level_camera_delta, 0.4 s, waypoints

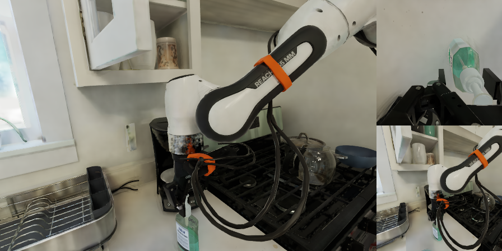R -9 331 437, 2 100 0, -77 1 -64, 52. Camera 465, -1 23 97, 100 4 0

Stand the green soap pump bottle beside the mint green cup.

R488508501500501502455
